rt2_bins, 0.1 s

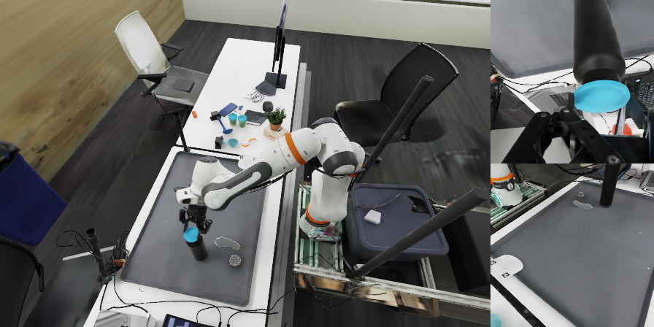R 539 267 272, 14 51 -85, -96 27 0, 64. Camera 261 591 1258, 11 -59 -80, -98 -19 1

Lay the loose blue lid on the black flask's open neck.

0 128 128 128 128 128 128 187
